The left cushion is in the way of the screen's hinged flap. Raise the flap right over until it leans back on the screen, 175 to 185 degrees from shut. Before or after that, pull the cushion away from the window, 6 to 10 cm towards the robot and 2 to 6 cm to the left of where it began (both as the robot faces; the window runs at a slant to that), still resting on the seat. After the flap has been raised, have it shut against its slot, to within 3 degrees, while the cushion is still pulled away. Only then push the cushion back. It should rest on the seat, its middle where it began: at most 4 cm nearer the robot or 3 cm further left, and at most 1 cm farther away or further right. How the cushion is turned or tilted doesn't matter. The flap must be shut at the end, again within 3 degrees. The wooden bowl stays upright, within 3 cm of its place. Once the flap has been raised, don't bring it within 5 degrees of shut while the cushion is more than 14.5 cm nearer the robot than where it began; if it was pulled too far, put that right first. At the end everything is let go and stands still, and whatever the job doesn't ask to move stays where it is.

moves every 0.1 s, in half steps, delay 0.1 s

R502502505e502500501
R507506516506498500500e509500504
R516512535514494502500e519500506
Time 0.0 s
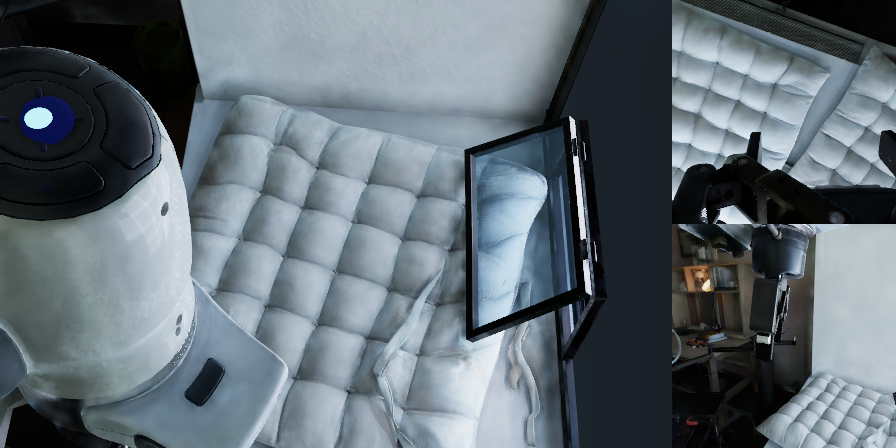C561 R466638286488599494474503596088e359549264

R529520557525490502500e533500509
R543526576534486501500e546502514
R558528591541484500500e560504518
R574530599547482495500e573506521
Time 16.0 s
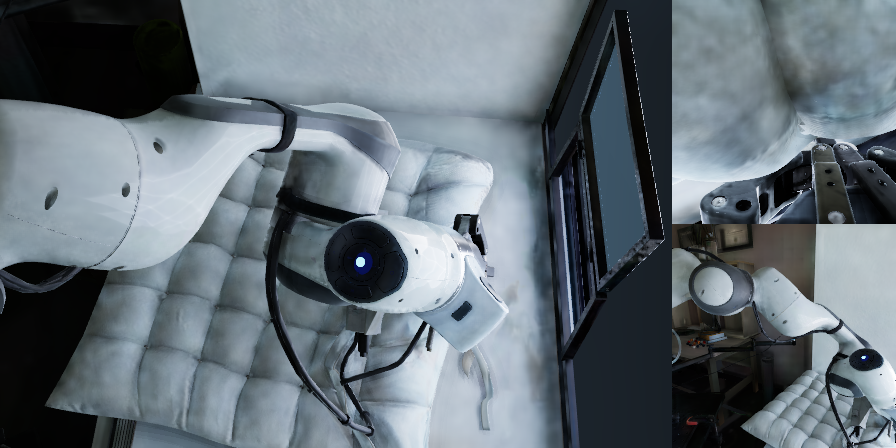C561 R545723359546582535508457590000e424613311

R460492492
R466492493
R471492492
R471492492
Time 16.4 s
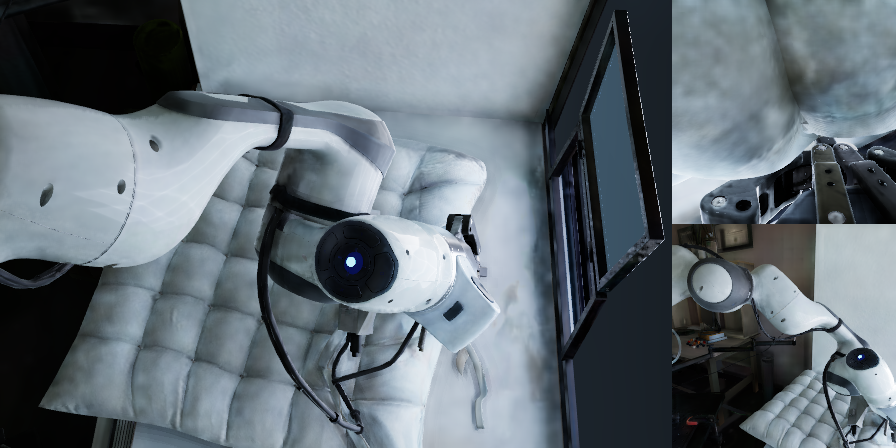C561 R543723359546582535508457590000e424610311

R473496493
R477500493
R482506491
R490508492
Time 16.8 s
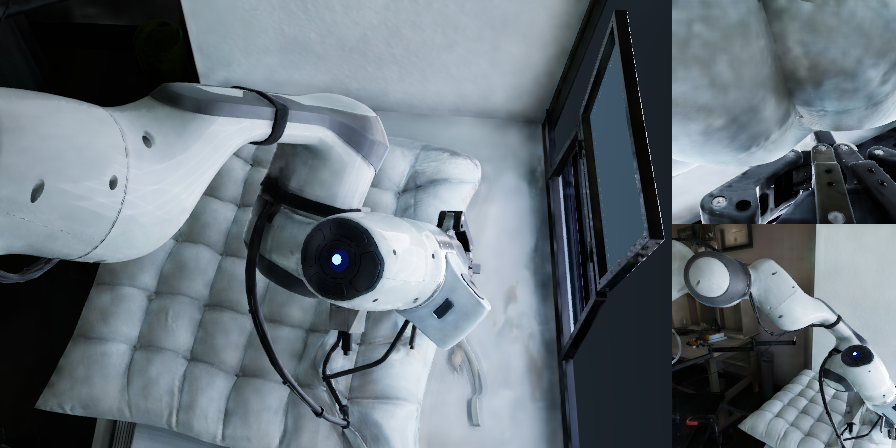C561 R540721359546582535507457590000e423607310

R496510494
R501508498
R504506502
R504504502
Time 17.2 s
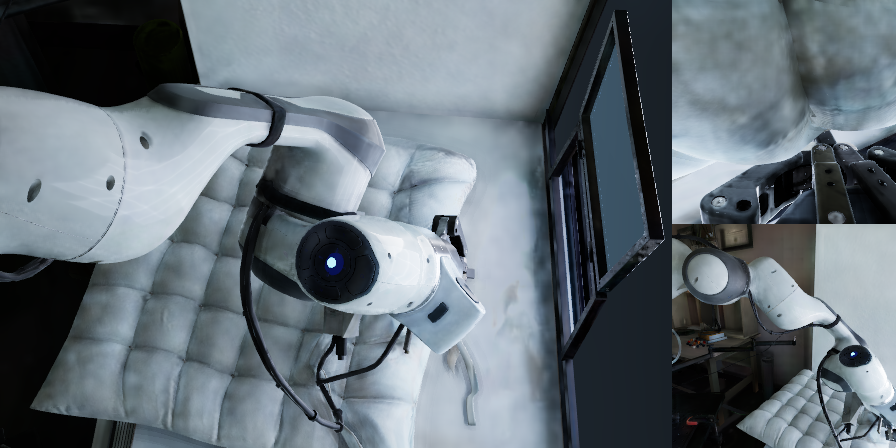C561 R539722358545582535507458590000e423606310

R505504504
R506504502
R505504504
R505504504
R505504504
R506504502
R505504504
R505502504
R506502502
R506500502
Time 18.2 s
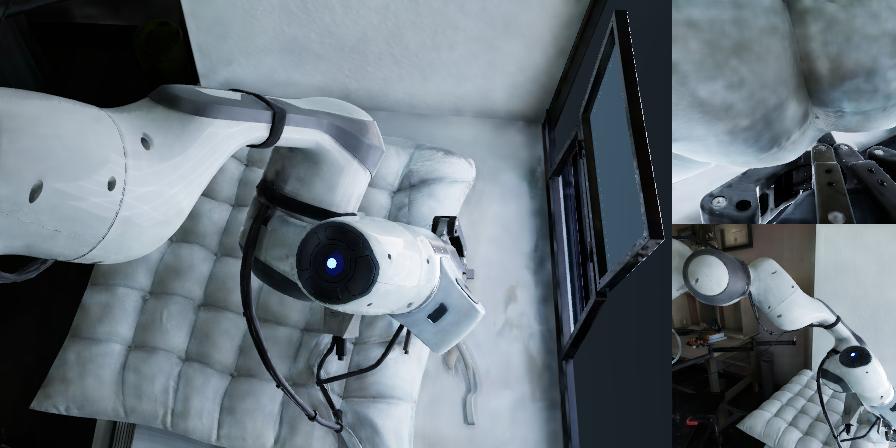C561 R540722358545582535507458591000e423607310

R504498502
R504496502
R502496501
R502496501
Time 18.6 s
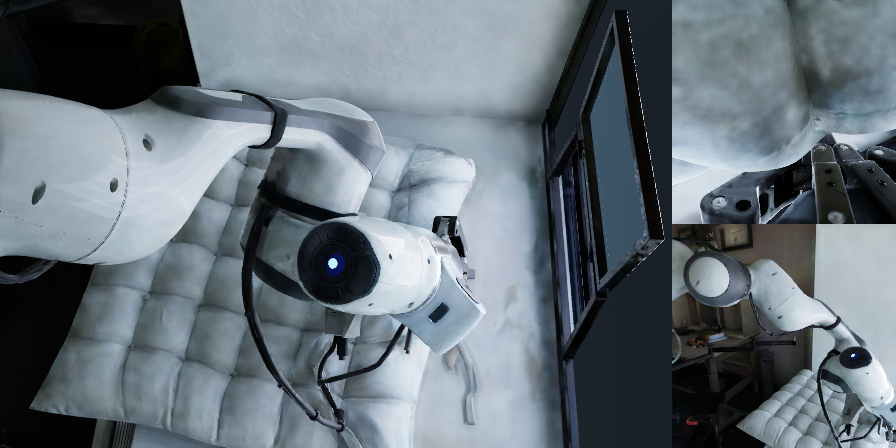C561 R540722358545582535507458590000e423607310

hold
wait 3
R515458495
R531416493
R535380482493500495500
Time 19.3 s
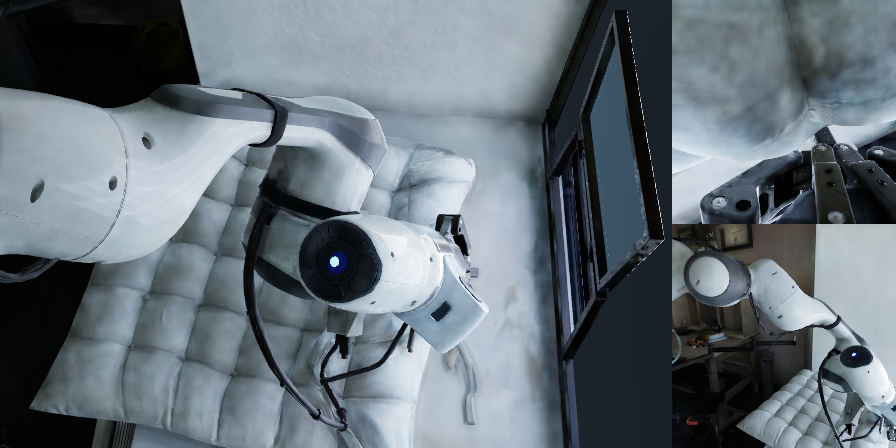C561 R542720358546582535507458590000e423607310

R532360470489500489500
R519358454483502484539
R503368441480504481539
R495374429476506479536
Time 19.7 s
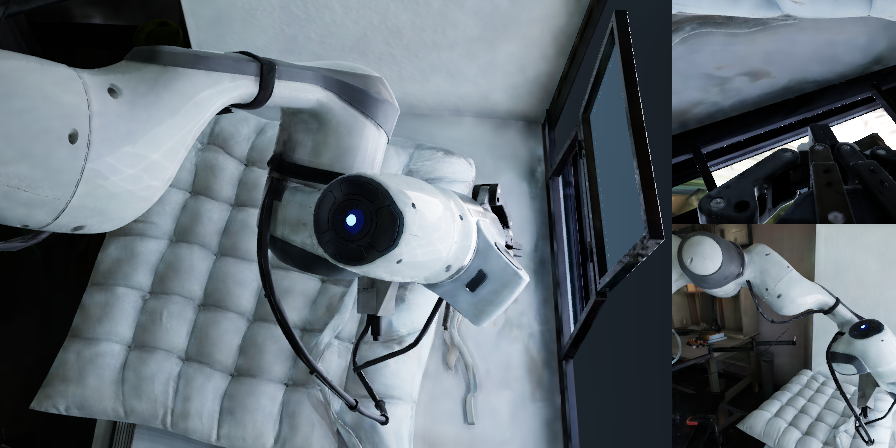C561 R551700355554579531504461592008e419600312

R490374423473506476527
R491374421473508476518
R491372421474508474509
R494374420474508474500
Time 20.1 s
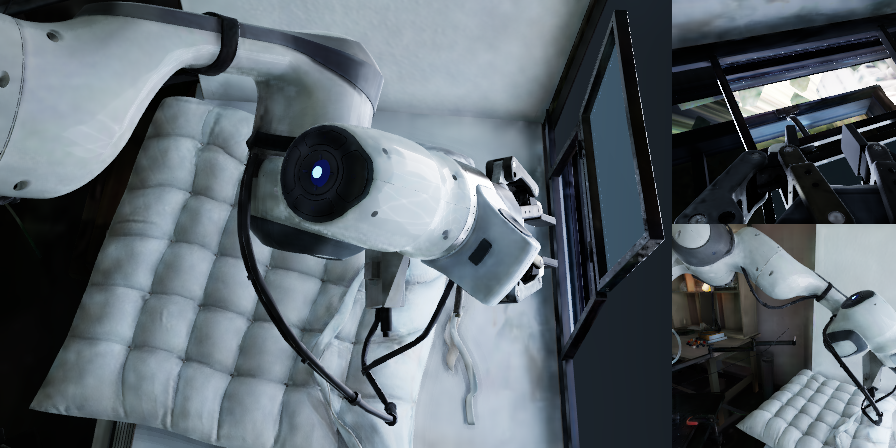C561 R554680347565573520502472596039e412591314

R494376420474508474500
R503410434480506481500
R510446450487504488500
R515474463491502494500
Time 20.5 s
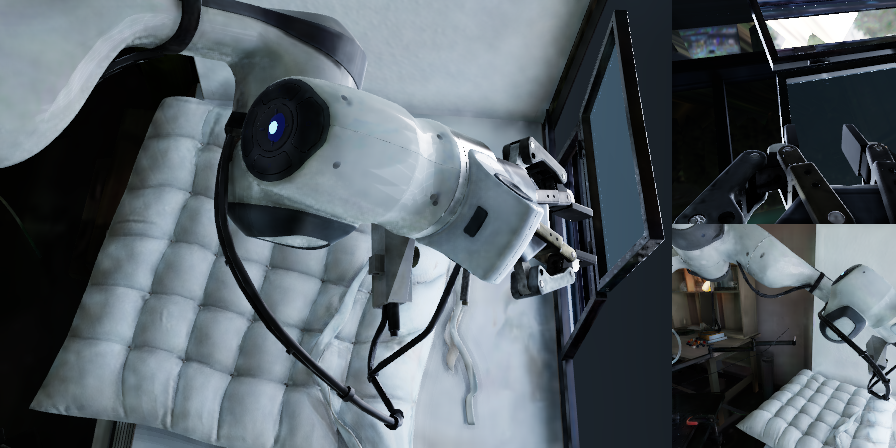C561 R557660338576565510502483598039e406586316

R513490469493502497500
R517496479
R519500484
R524504488
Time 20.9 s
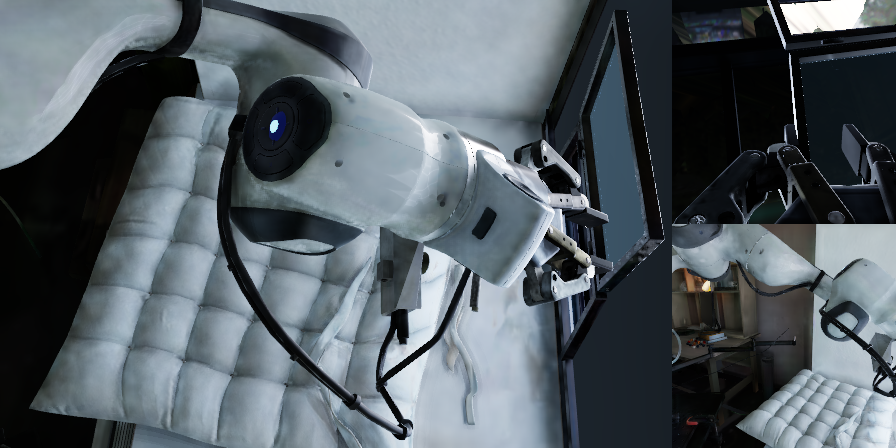C561 R559658335577564508502484599039e406586316

R526506489
R528508490
R528508490
R523508490
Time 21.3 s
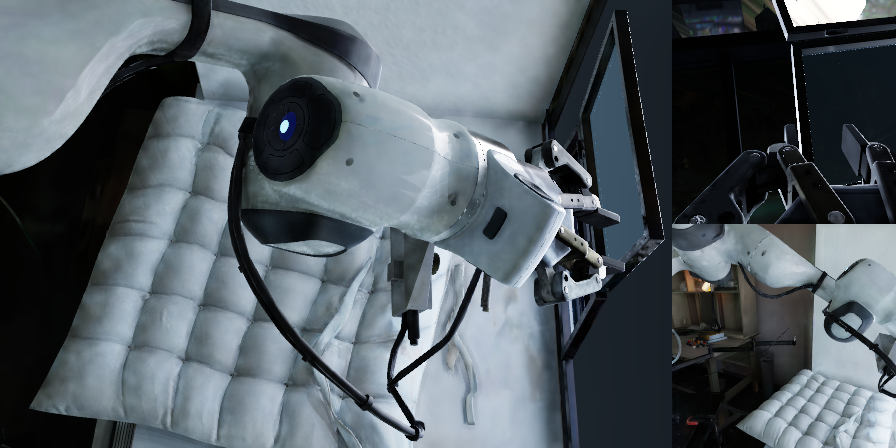C561 R562658335577563508502485599039e407587316

R519508490
R512508492
R509508493
R507508492
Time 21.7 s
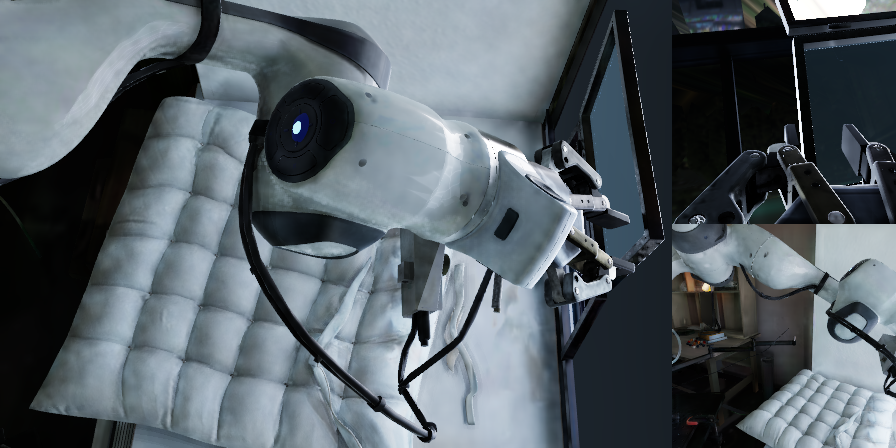C561 R563658335577563508502485599039e408588316

R506508491
R506506490
R505504493
hold
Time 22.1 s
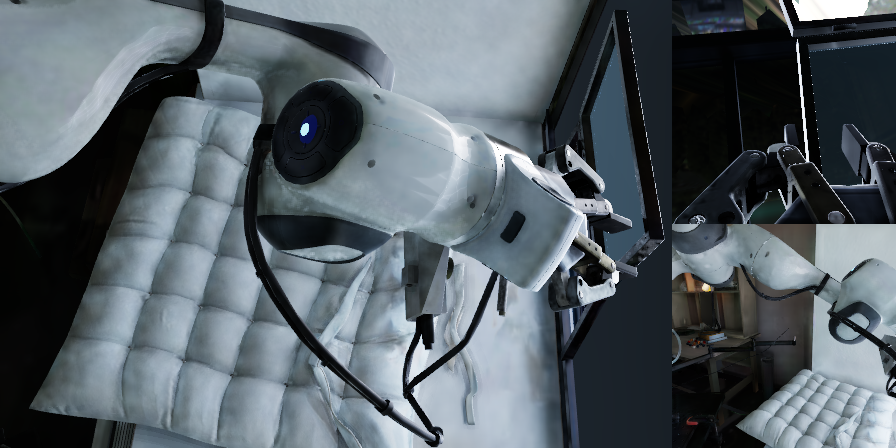C561 R564659334577564507502486599039e409589316

hold
hold
hold
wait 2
R497500501502500501460
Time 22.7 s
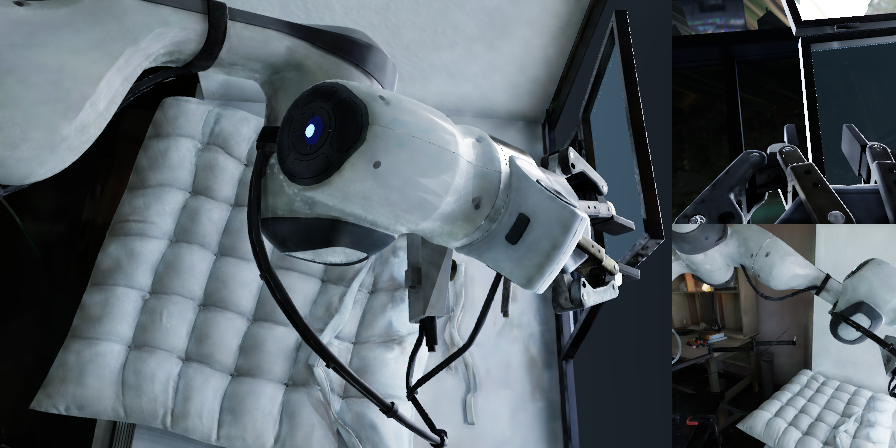C561 R564659334576564507502486599039e409589316

R497500501502500501460
R497500501502500501464
R497500501500500500474
R497500501500500500483
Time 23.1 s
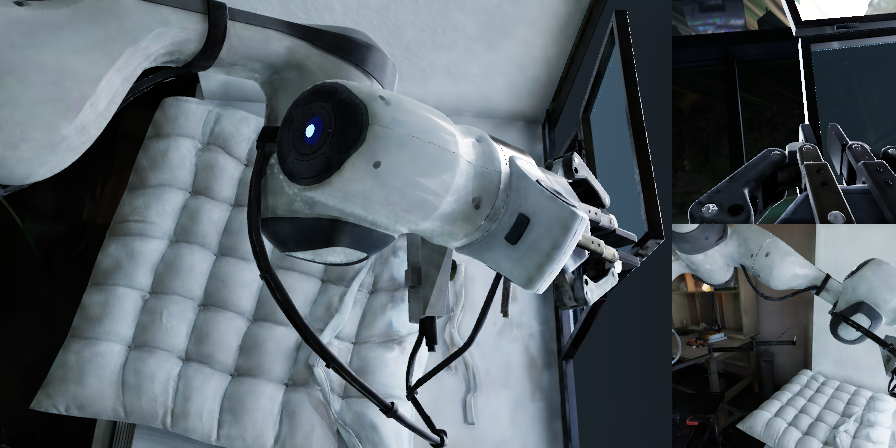C561 R564659334576564507503486599013e409589316

R497500503500500500490
R497500503500500500490
R497500503500500500490
R497500503
R497500503
R497500503
R497500503
R490498504501498498490
R481498503500498496490
R459502505499498491490
R437508507498496488490
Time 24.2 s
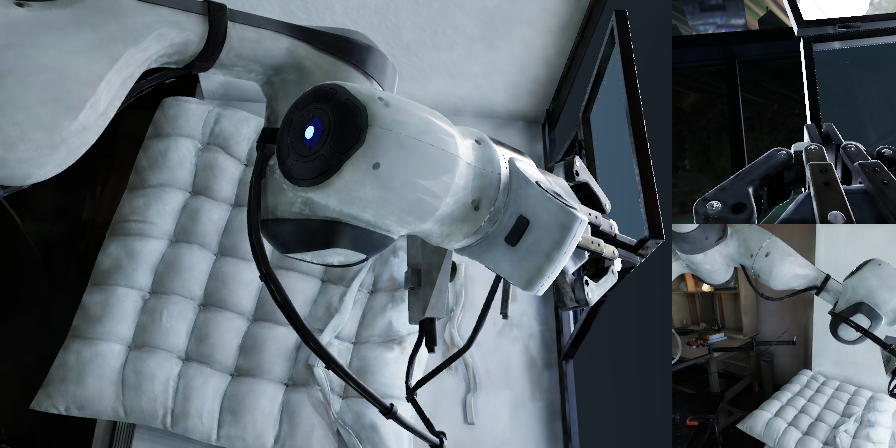C561 R564659333578563507503486599010e409588315

R417518507497494486490
R404526508497492486490
R399538509496490490490
R401546509494490493490
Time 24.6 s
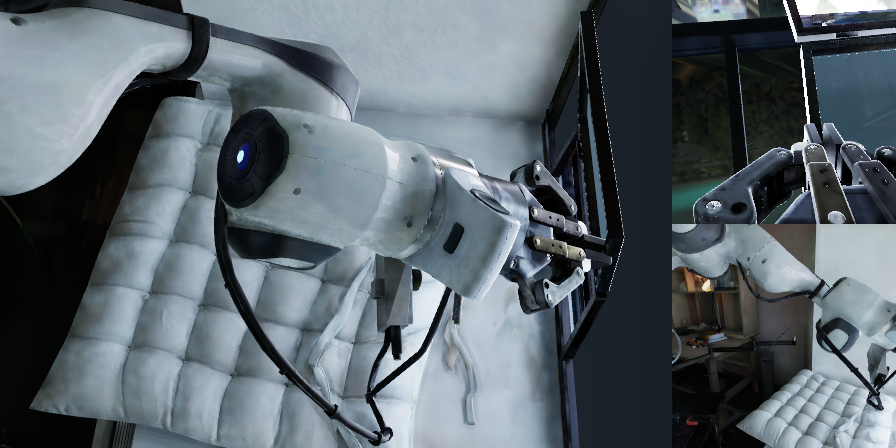C561 R557660334584554506501487599010e409585312

R410552509493488497490
R419556508492490499490
R437546507495492502523
R454536507496494505523
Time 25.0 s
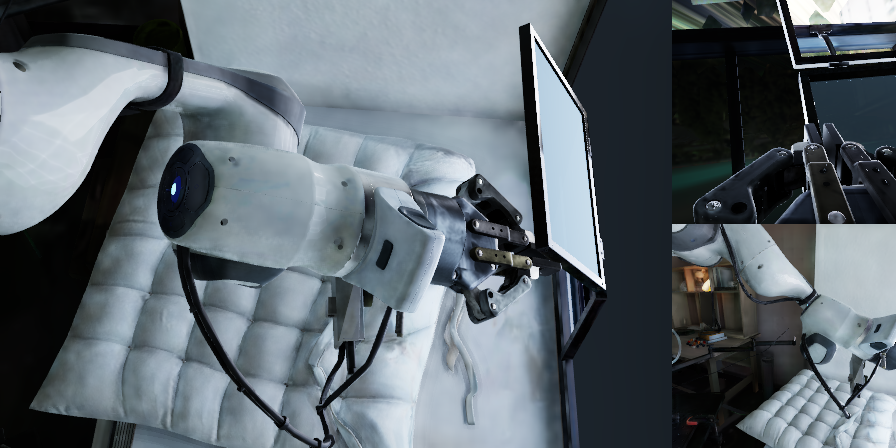C561 R547666334587549507497490599010e412582305

R467522506498496506522e491488496
R483502495499498502514
R492492488498500499505
R495492481
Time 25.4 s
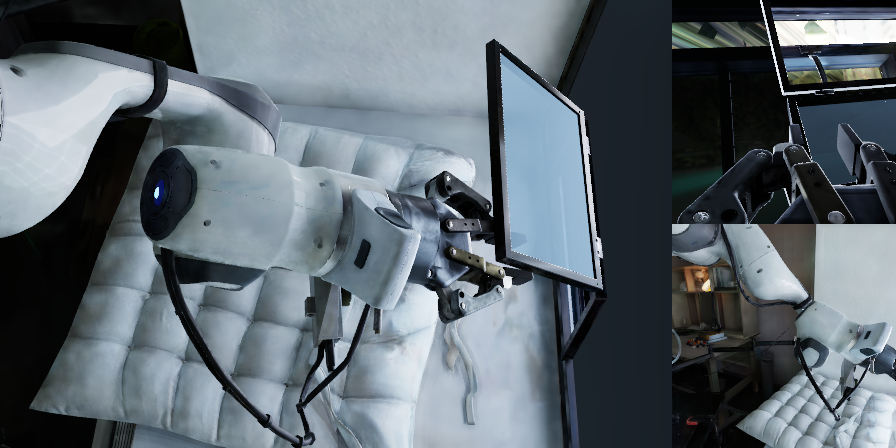C561 R544670337585552509495490599033e412582305

R495490481
R495492485
R497494490
R500496496
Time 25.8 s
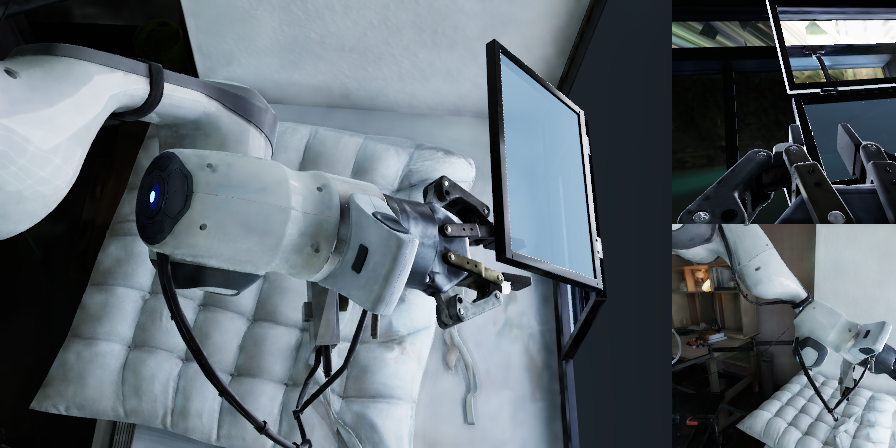C561 R543669336585552509495491599033e411581304

hold
hold
R481522505501500503500
R460546508500500506500
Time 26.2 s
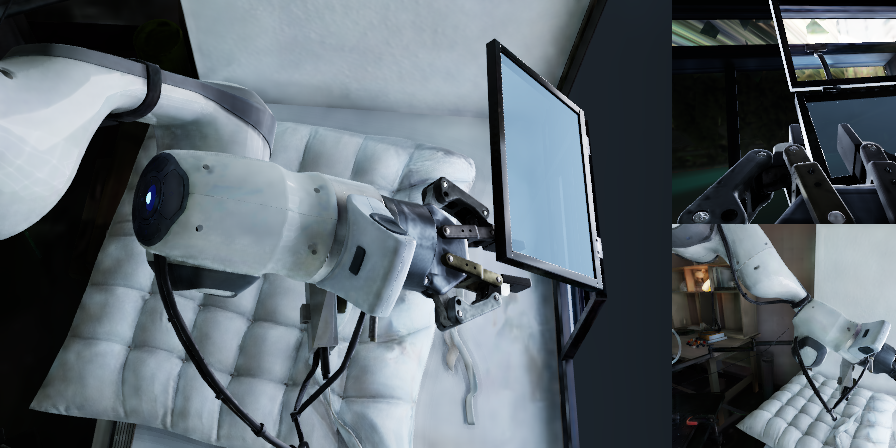C561 R543669335585552508495491600033e411580304

R455550510500500506500
R452564511500500511500
R454572512501500513500e496512520
R461568510502500512500e497514523
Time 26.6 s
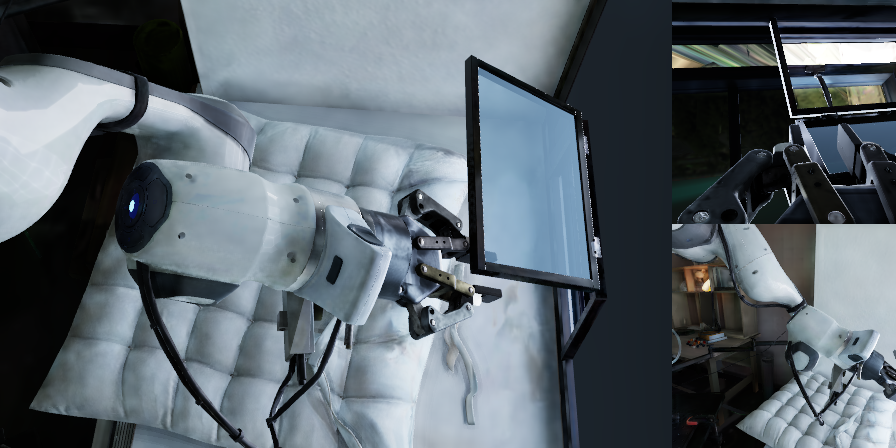C561 R537676335583555508496492600033e411580305

R468580509499500513500
R476592505498502514500
R485590505498502514500
R496598505500500515500
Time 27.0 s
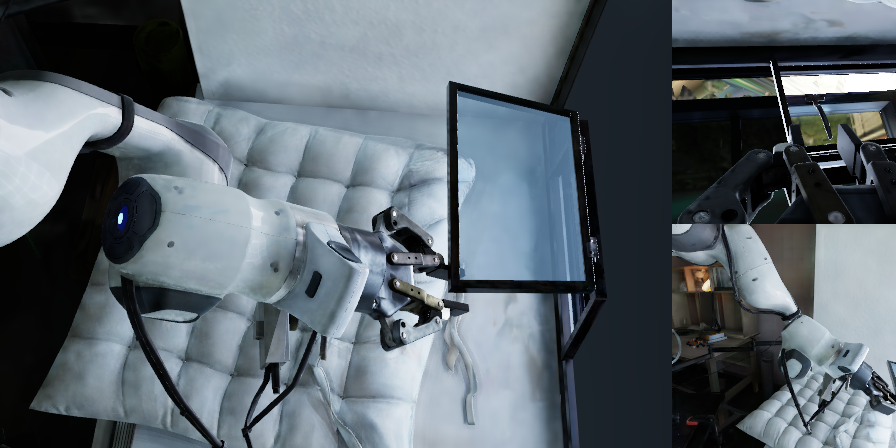C561 R530688335579561508497492600033e411583307

R505602504500500517500
R513588505500500515500e524550521
R523584507501500513500
R529580508501500513500
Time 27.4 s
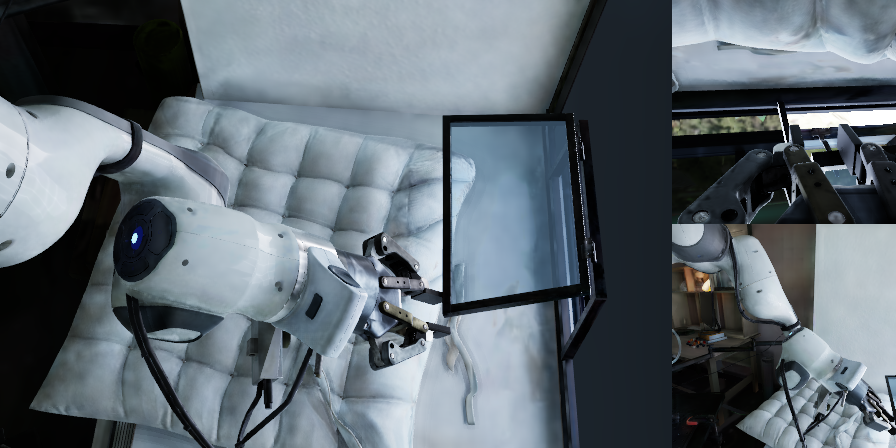C561 R528699334575566507497493600033e413587309

R526566506500502511500
R521552506500502511500
R533538514501500509467
R547528523501500509467
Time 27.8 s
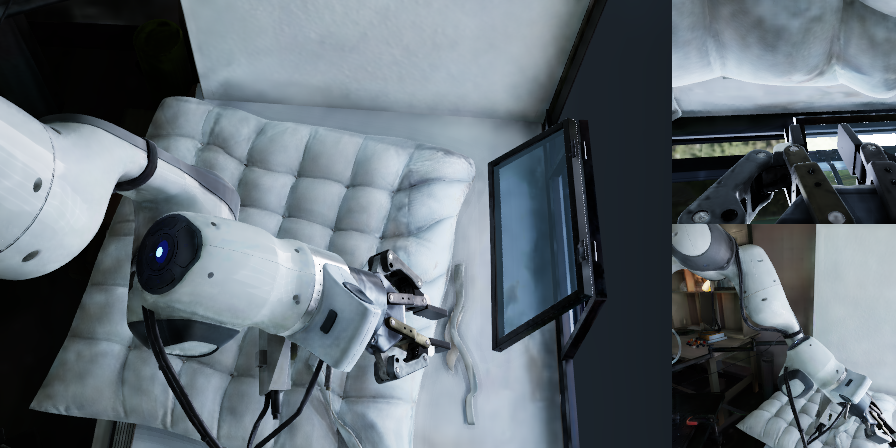C561 R529707333571570506498493600029e415591310

R575520528501500509471
R596518528501500507481
R590516528502502505490
R596518530502502505500
